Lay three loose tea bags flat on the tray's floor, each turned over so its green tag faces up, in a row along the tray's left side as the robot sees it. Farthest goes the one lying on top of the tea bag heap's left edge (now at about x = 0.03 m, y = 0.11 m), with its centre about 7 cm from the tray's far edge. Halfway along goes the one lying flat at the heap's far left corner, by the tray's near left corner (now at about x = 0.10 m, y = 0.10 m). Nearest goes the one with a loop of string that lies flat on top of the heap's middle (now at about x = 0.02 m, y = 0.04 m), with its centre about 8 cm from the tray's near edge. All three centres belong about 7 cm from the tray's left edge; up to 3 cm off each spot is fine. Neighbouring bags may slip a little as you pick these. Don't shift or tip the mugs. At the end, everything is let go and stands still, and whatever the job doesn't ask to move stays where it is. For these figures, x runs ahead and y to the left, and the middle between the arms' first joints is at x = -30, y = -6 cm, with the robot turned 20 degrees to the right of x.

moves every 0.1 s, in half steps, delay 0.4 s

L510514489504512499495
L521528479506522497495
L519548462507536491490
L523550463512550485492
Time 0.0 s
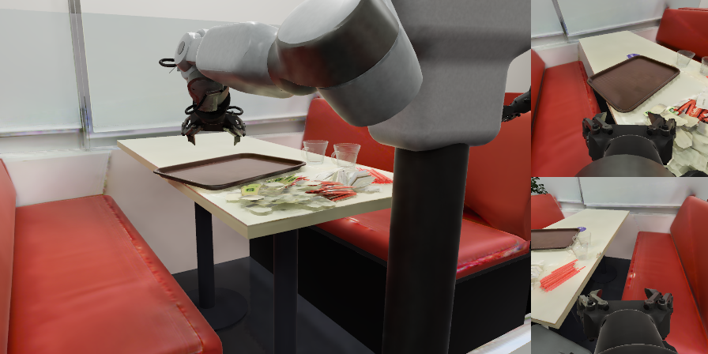C513 R653539558444554563574499567090e664520428 L469536485488560579599506511089e521496350

L512558457508550485489
L513560461506552483493
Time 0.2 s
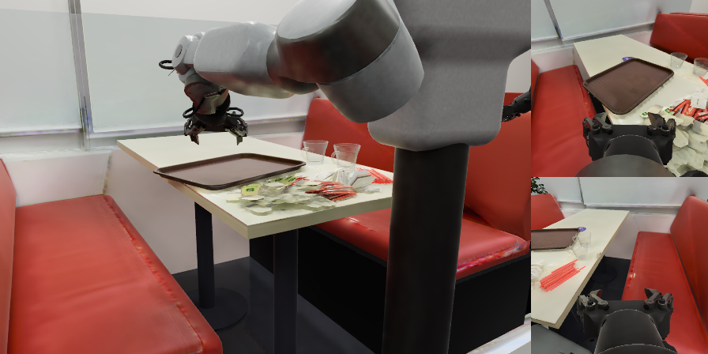C513 R653539558444554563574499567090e664520428 L472536485494558582600505504087e521494350

L514558468507554481500e382504541
L510558469505552480500
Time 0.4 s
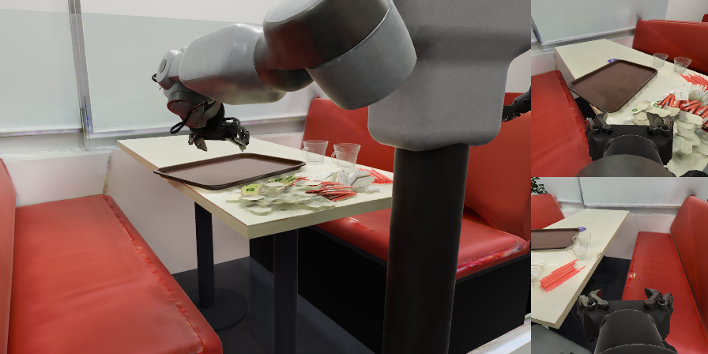C513 R653539558444554563574499567090e664520428 L476540482510553584599501487081e516491348

L510556473500538486500
L505552478499524490500
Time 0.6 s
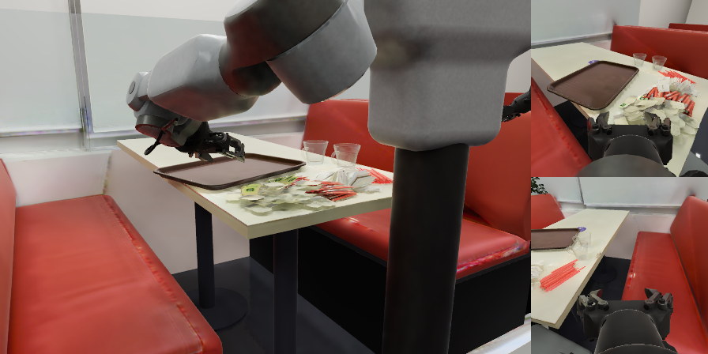C513 R653539558444554563574499567090e664520428 L479545478530549582594497467075e507490350

L506528487499512494500e455484518
L496512497e471478504
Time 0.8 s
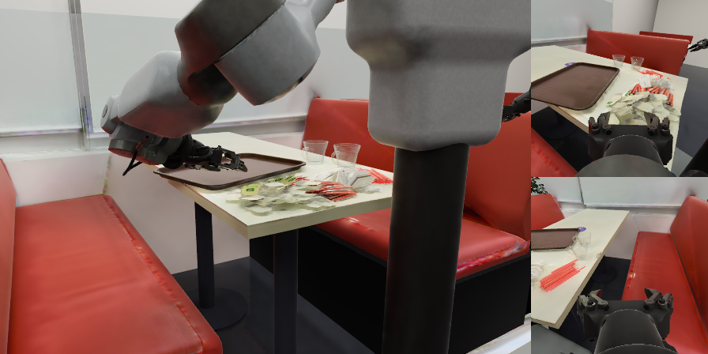C513 R653539558444554563574499567090e664520428 L481550475550544575585492448073e495491354

L501504496
L503504496
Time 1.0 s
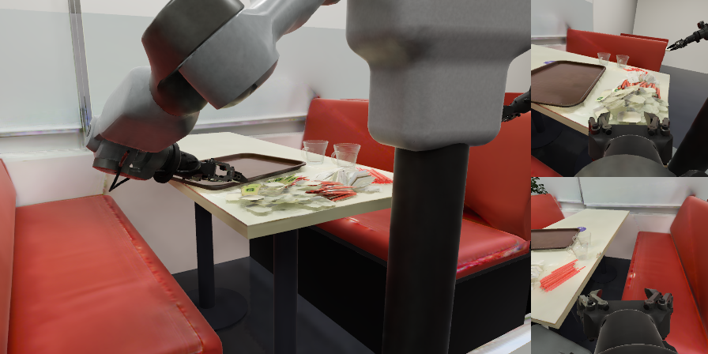C513 R653539558444554563574499567090e664520428 L482555472561541568577488437073e487492359

hold
hold
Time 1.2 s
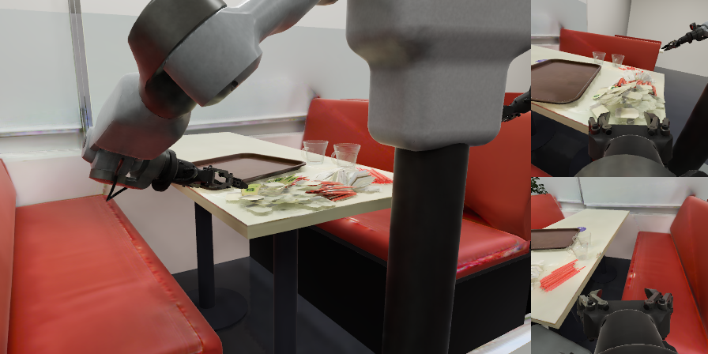C513 R653539558444554563574499567090e664520428 L482557472564540566575487435073e483491361

hold
L511512510502498500500
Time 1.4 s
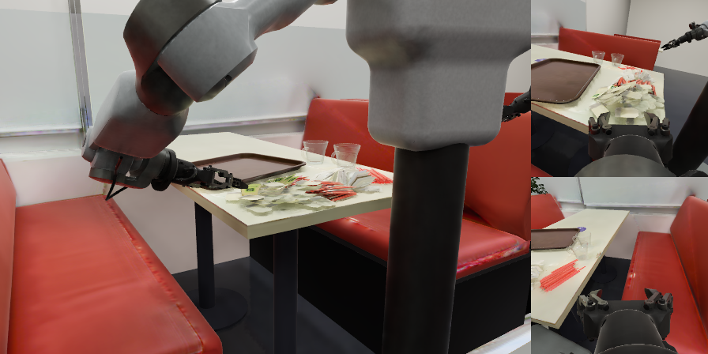C513 R653539558444554563574499567090e664520428 L482557472564540566575487435073e482490361

L524524519
L533528527502498498500e493506507
L534528531e493508509
L533526525
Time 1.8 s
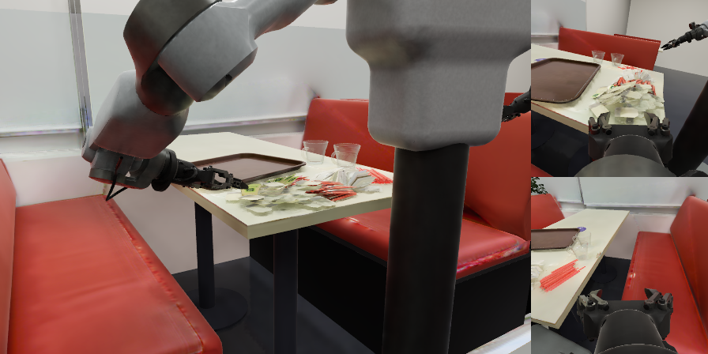C513 R653539558444554563574499567090e664520428 L483558472564540566575487435073e482491361

L527520524
L518512518
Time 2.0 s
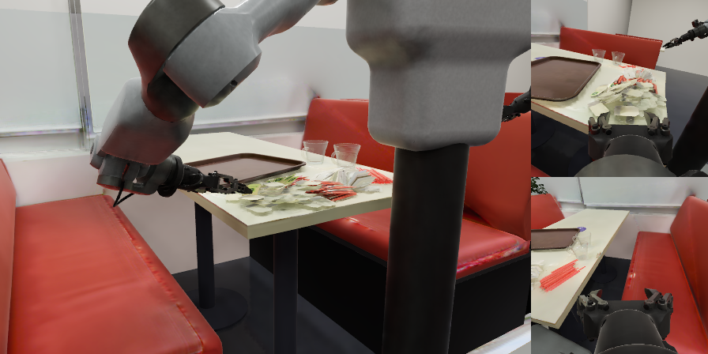C513 R653539558444554563574499567090e664520428 L485561474563540567576487436073e483492361

L511508511
L503502506502498500494
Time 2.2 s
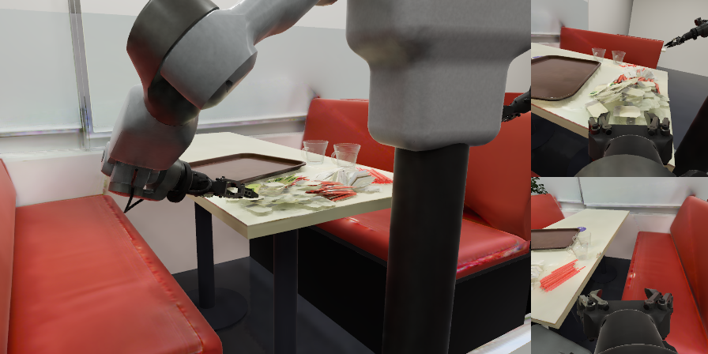C513 R653539558444554563574499567090e664520428 L488564477563539567576487436073e482493362

L502500502500498500494
L500500500500500502487
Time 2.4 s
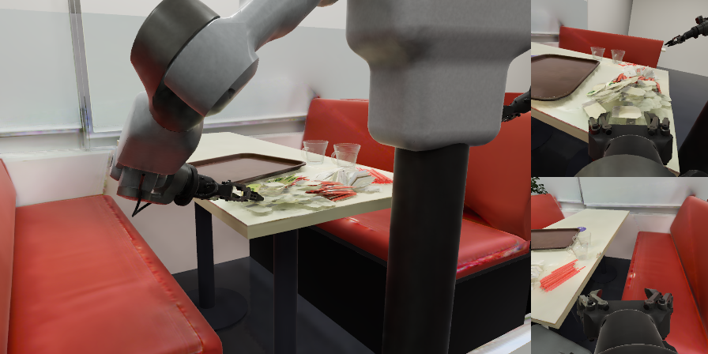C513 R653539558444554563574499567090e664520428 L491566479563539567576487436073e482495364

L498500502500500502487
L498500502500500502487
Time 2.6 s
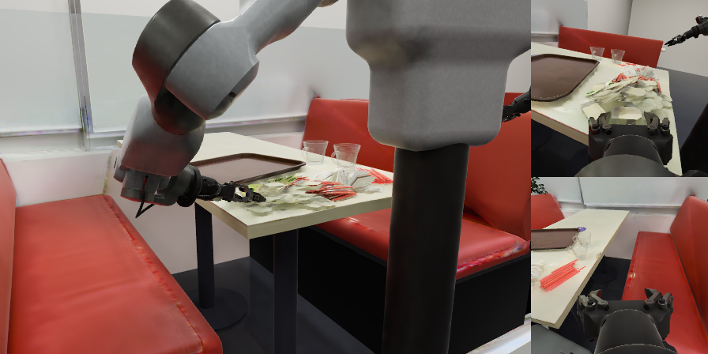C513 R653539558444554563574499567090e664520428 L492566480563539567576487436072e483495364

L498502500500500500487
L498502500500500500494
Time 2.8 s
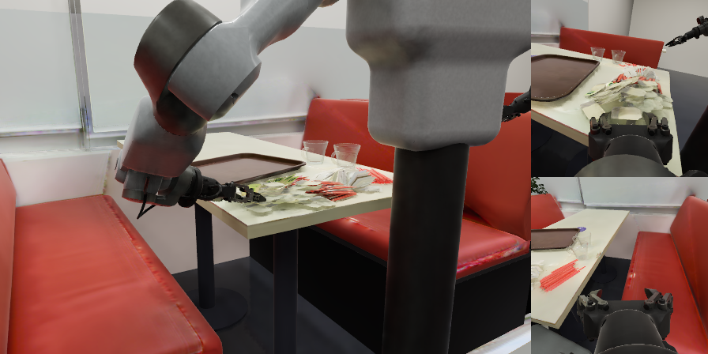C513 R653539558444554563574499567090e664520428 L492566480563539568576487437067e483496364

L498502500500500500494
L498492500500500500494
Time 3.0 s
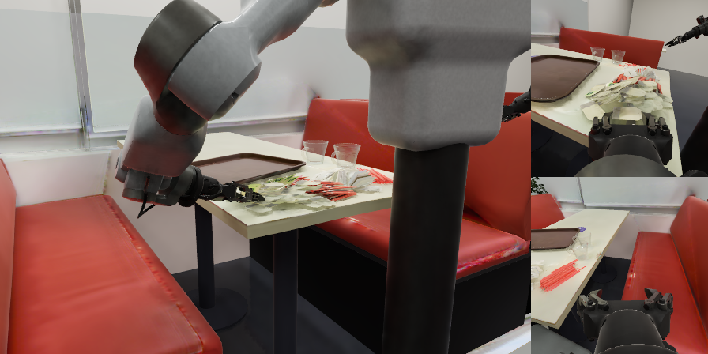C513 R653539558444554563574499567090e664520428 L492566480563539568576488437061e483496364

L498482498500500500504
L494462499
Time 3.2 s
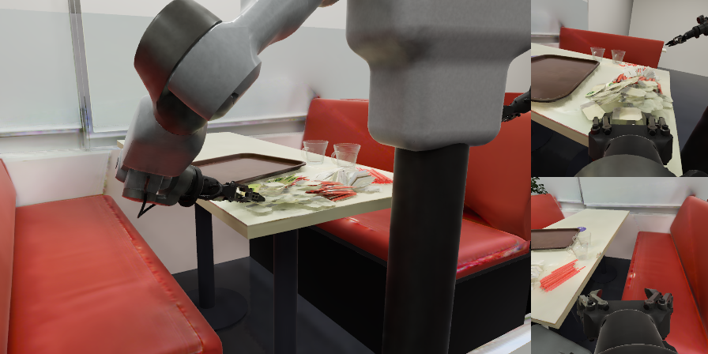C513 R653539558444554563574499567090e664520428 L492566480563539568576488436060e483496364

L494444501
L496460501
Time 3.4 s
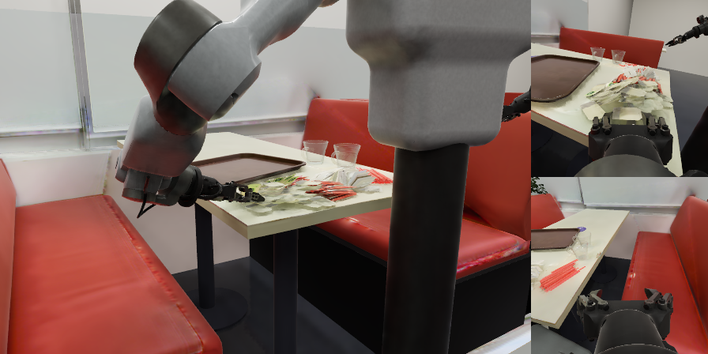C513 R653539558444554563574499567090e664520428 L492566480562539568576488437060e483495364

L502482502
L504494501
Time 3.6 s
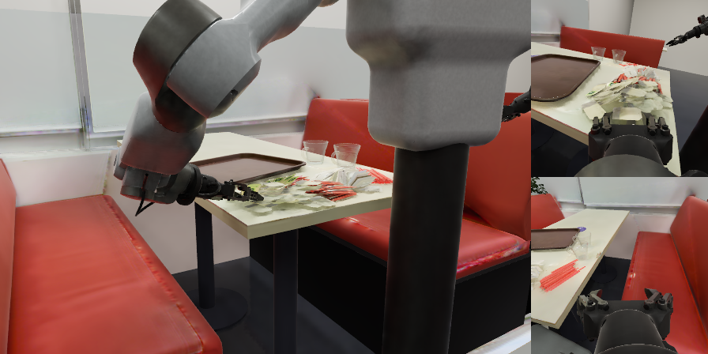C513 R653539558444554563574499567090e664520428 L491565479562540568577487437060e483494363

L504494503
L504494503
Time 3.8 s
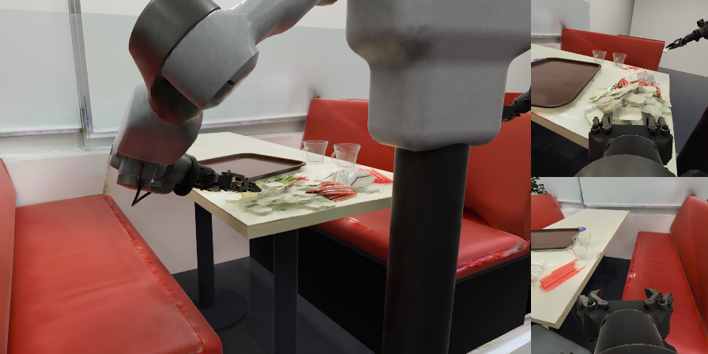C513 R653539558444554563574499567090e664520428 L490560479562540568577488437060e482492362

L504494503
L504496501
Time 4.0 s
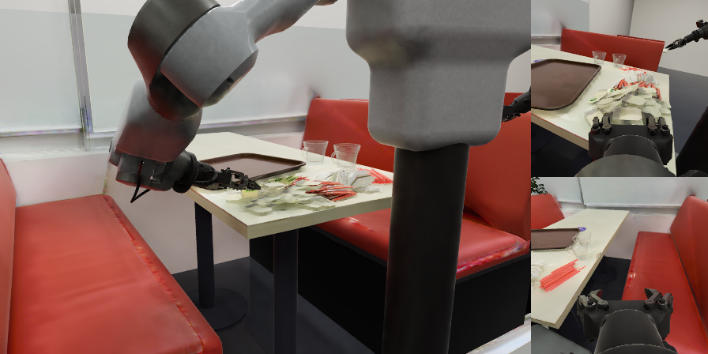C513 R653539558444554563574499567090e664520428 L490559479562539568577488437060e482492362

hold
hold
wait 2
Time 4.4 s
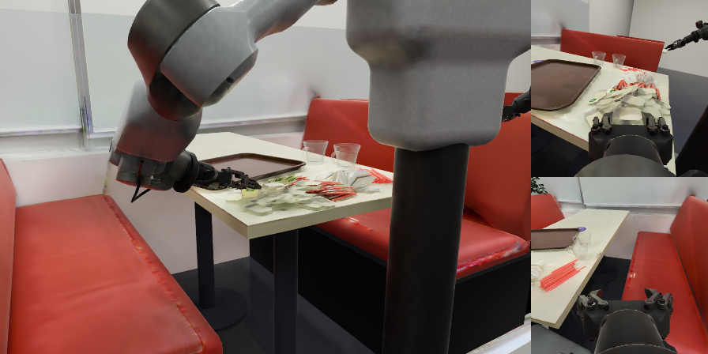C513 R653539558444554563574499567090e664520428 L490559479562539568576488437060e482492362

L492488513502500502500
L482478526503502504500
L467468548517508520500
L458464559530512534500
L453466566544516548500
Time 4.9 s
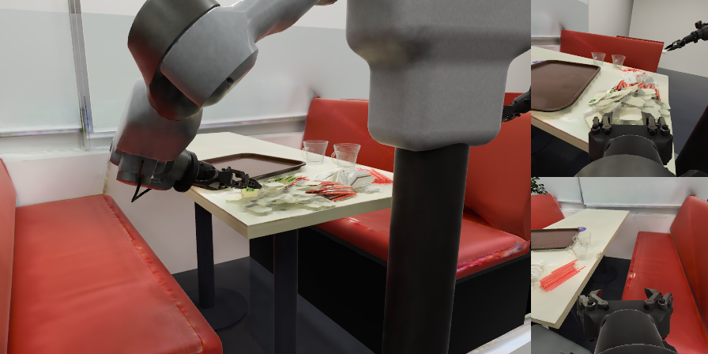C513 R653539558444554563574499567090e664520428 L490558480562539568576488437060e482492362

L453472568553520559500
L453478568552520561500
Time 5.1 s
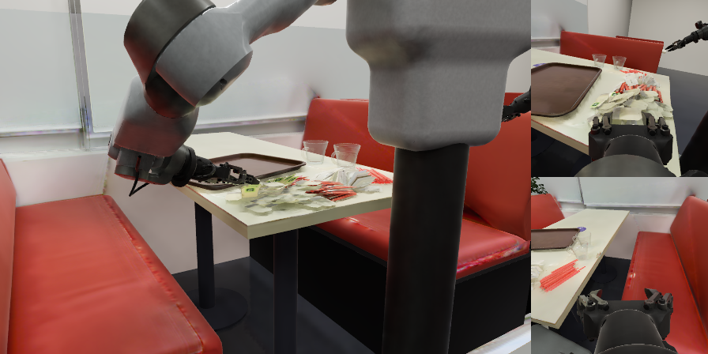C513 R653539558444554563574499567090e664520428 L488556483562539568576493435060e480492363

L451482568550520561500
L451488568548520563500
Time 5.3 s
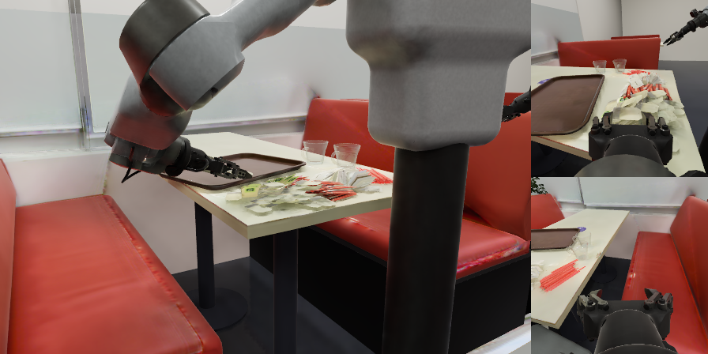C513 R653539558444554563574499567090e664520428 L484553489560539569571513431060e478494366

L455490567548522563500e332312548
L472492543528512534500
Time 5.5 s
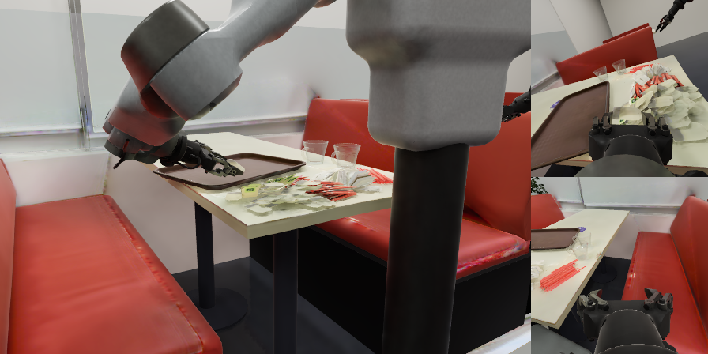C513 R653539558444554563574499567090e664520428 L479550496557539572559542431060e478497369

L473508537532524551500e345312546
L467516548543530570500e408408554
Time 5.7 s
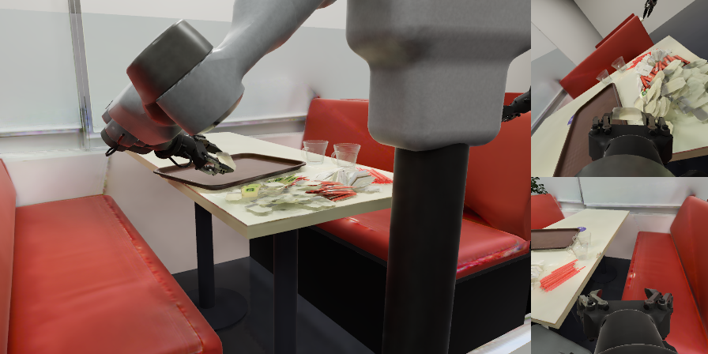C513 R653539558444554563574499567090e664520428 L474548502554539575540566437060e477501373

L455510563551536584500e458490555
L448500574553536586500e485534552
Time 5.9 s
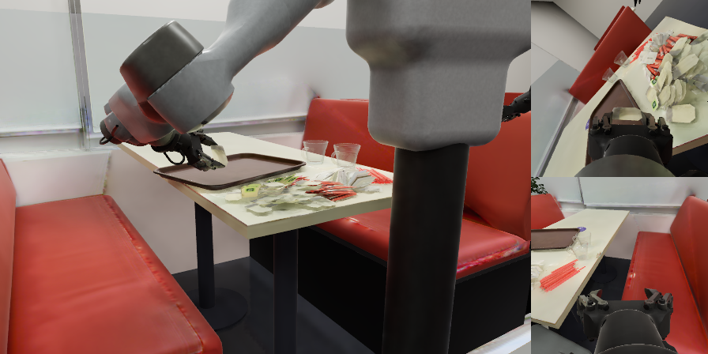C513 R653539558444554563574499567090e664520428 L469546509549536579529579446060e471497375

L443500581551532587500e488542557
L443504583549532587500e486534561
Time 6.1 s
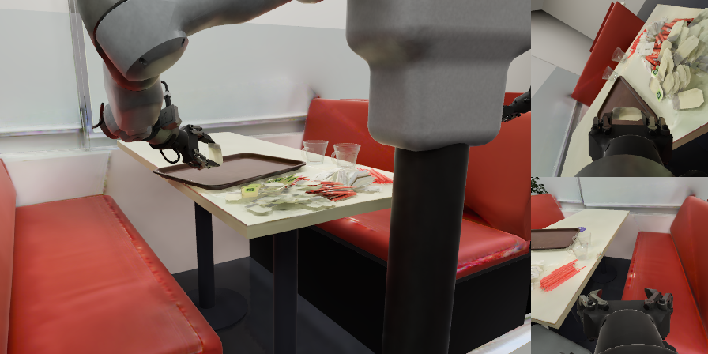C513 R653539558444554563574499567090e664520428 L467547513548537580513587452060e460484378

L445508579545532585500e483528564
L446512574540528578500
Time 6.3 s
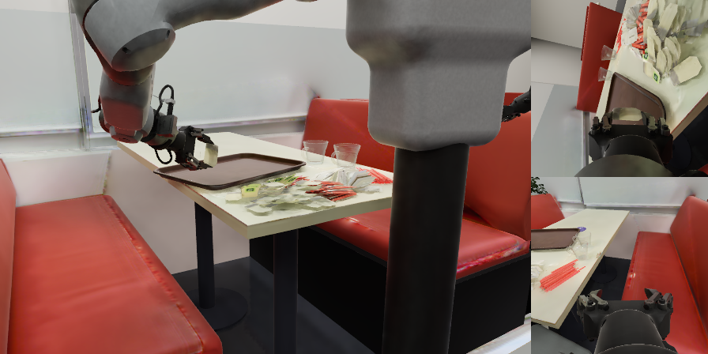C513 R653539558444554563574499567090e664520428 L463548518547537580485593466060e457483383

L449518568535524571500
L451520566533524571500
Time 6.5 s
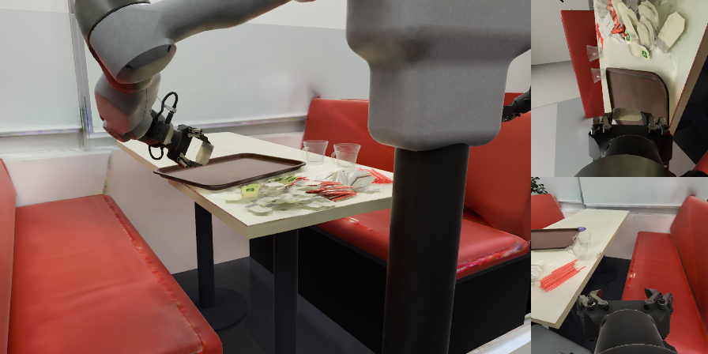C513 R653539558444554563574499567090e664520428 L458548526545537581455588484060e456487388

L449528566529524570500
L449536568527522568500
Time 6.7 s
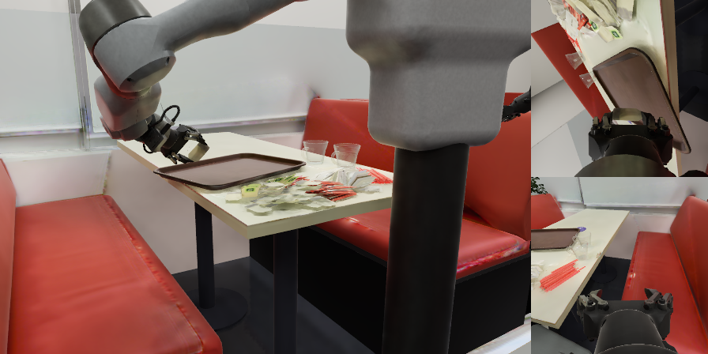C513 R653539558444554563574499567090e664520428 L452548534543537582429570505060e454490394

L451550562518514547500
L454558556509508525500
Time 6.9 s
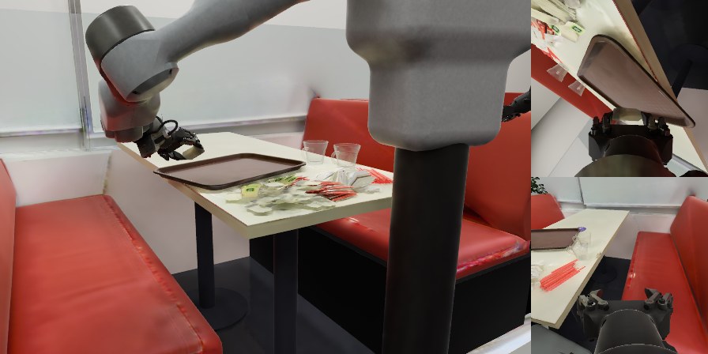C513 R653539558444554563574499567090e664520428 L447550541540538583414547520060e454493401

L462558539502502512500
L470552526
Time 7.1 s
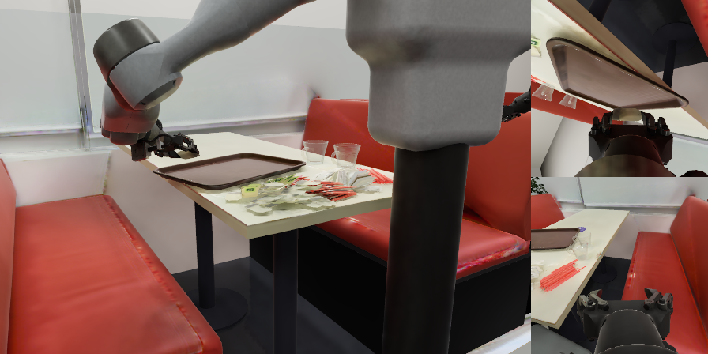C513 R653539558444554563574499567090e664520428 L442553548538539584407519533060e454497408

L482538512
L489524505
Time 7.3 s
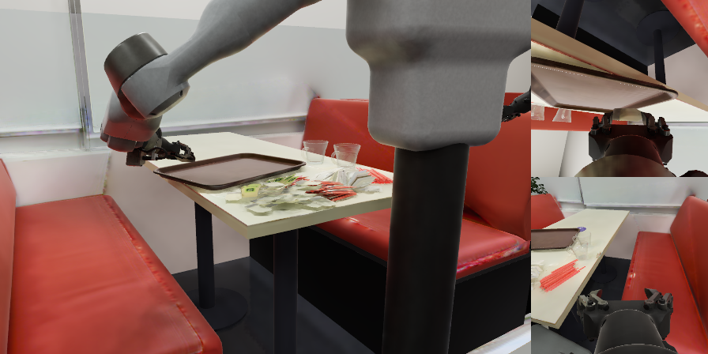C513 R653539558444554563574499567090e664520428 L439558554537539585408503538060e455500416

L494512501
L498506500
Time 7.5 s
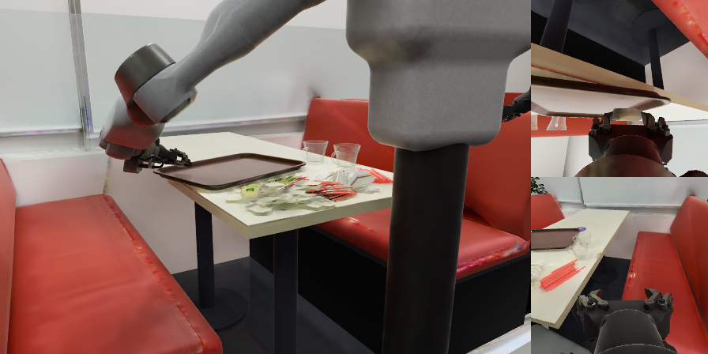C513 R653539558444554563574499567090e664520428 L435563558536539585408500539060e456503423

L500504498
L500504498
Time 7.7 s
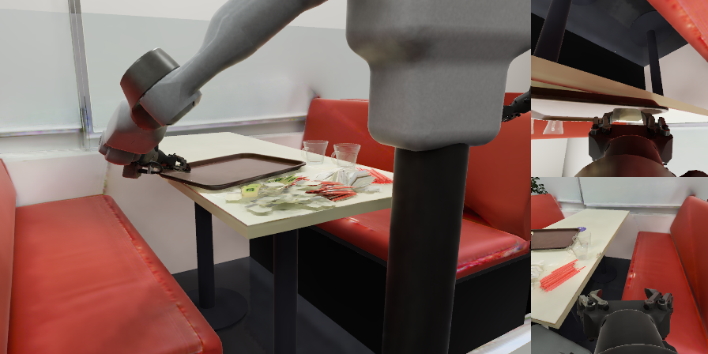C513 R653539558444554563574499567090e664520428 L434566560535539585408500538060e457504427

L500504498
L500504498
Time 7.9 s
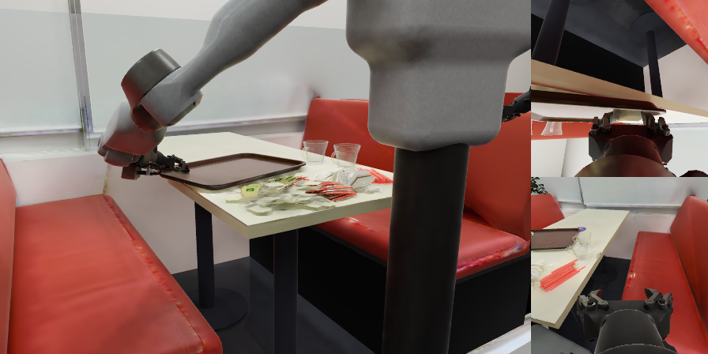C513 R653539558444554563574499567090e664520428 L433567560535540585408500538060e457504427

L500504498
L500504498
L500504500
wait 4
L502502498500500500514
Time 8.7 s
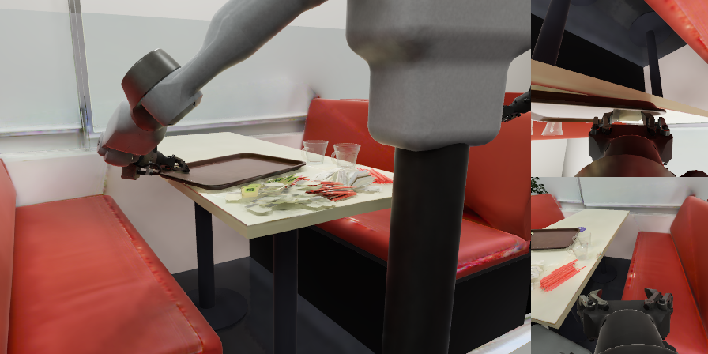C513 R653539558444554563574499567090e664520428 L433567560535540585408500538060e457504428

L500502498500500500513
L502500500500500498509
L499494504
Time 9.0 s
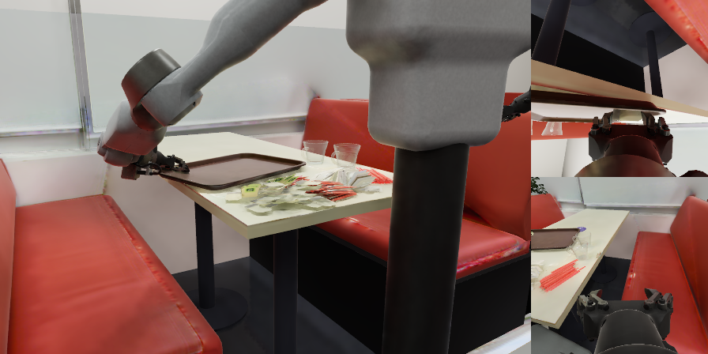C513 R653539558444554563574499567090e664520428 L433567560535540585408500538060e457504428

L499494504
L498494502
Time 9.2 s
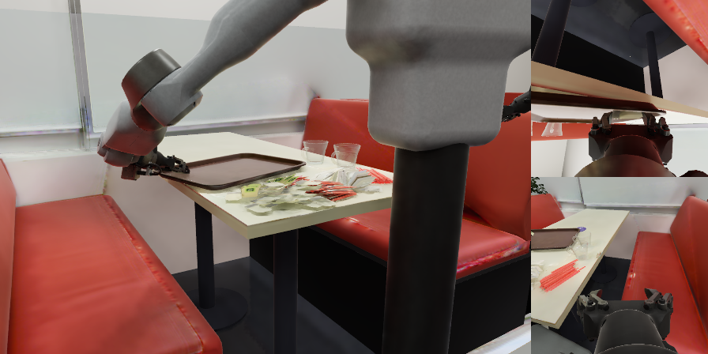C513 R653539558444554563574499567090e664520428 L434567560535540585408500538067e458504428

hold
L502478486
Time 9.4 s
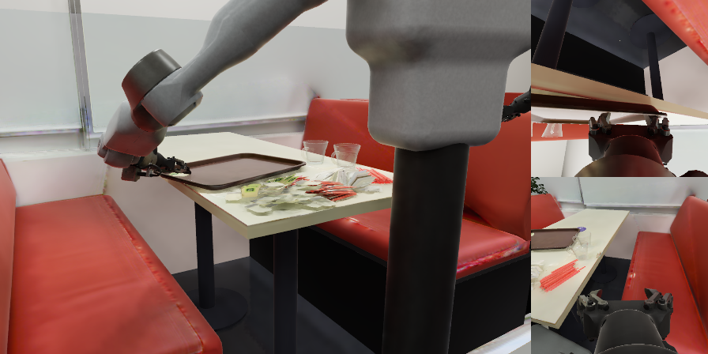C513 R653539558444554563574499567090e664520428 L434568559535540584408500538072e458504428

L504458472
L520444440496498503500
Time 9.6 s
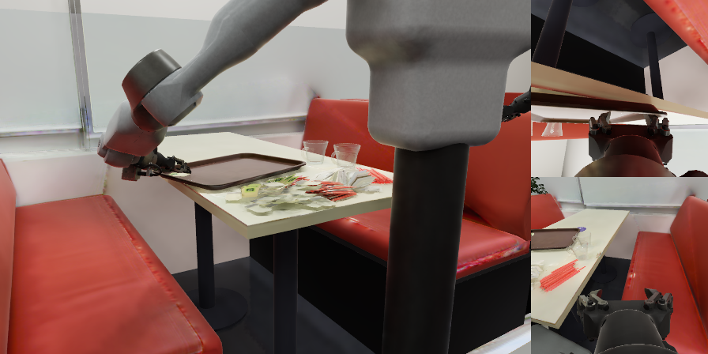C513 R653539558444554563574499567090e664520428 L434568560535540585408501538072e458504428

L542440415489496505500
L569450392483494508494
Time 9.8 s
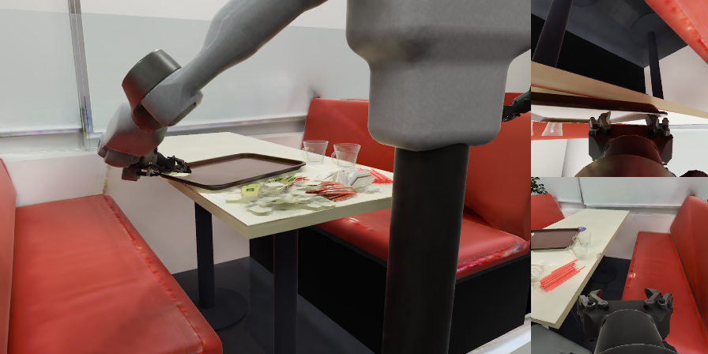C513 R653539558444554563574499567090e664520428 L434567559535540585408501538072e457504427

L586460386477490509494
L600474382473492506487
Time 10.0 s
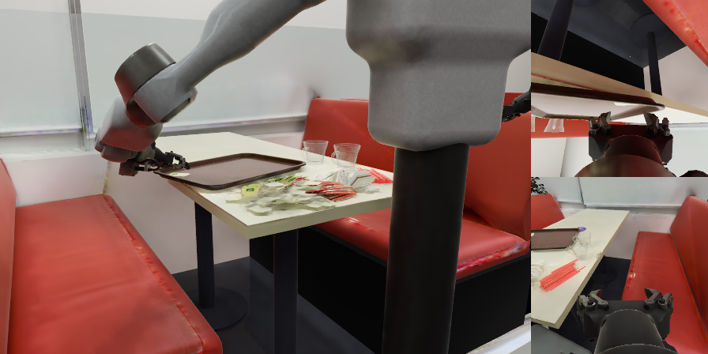C513 R653539558444554563574499567090e664520428 L433562555534541585407501537072e455501420

L604480383475494505487
L603492378473492505487
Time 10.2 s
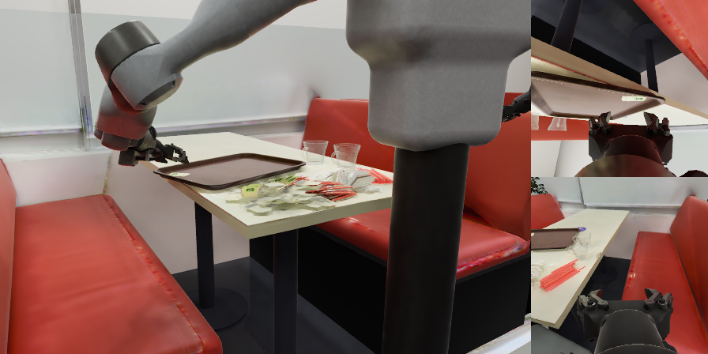C513 R653539558444554563574499567090e664520428 L435557545529546584405501532071e452492406

L605504375469492504489
L606522367466492501493
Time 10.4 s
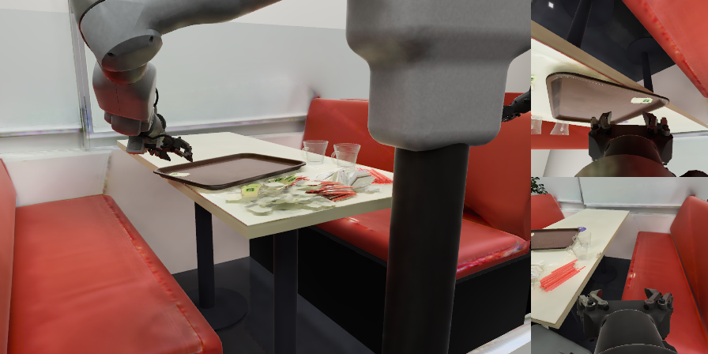C513 R653539558444554563574499567090e664520428 L441553533522554581403500526066e449476395

L600520368470488498500
L592520385478490499500
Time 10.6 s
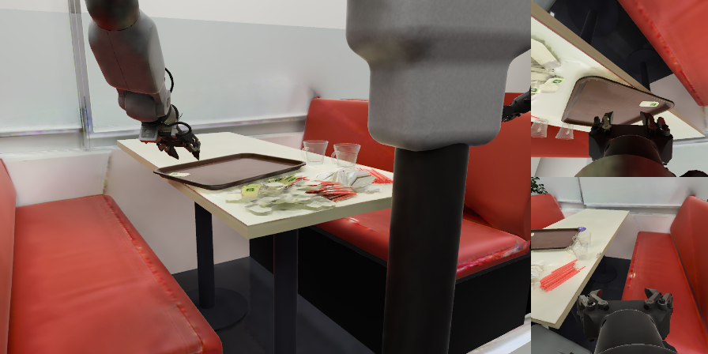C513 R653539558444554563574499567090e664520428 L449550522516560578402500521056e445452394

L585528392482492498500e504476529
L565530418490496497500e495500522
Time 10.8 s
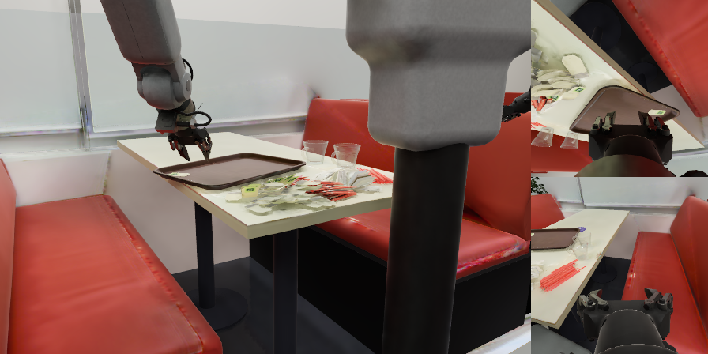C513 R653539558444554563574499567090e664520428 L458551510512569571401500517050e443428404

L547532438
L523520467
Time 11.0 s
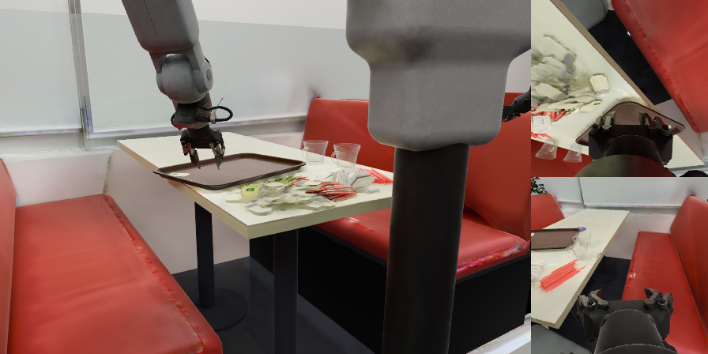C513 R653539558444554563574499567090e664520428 L466553497508575565401500512048e445420408

L510508487
hold
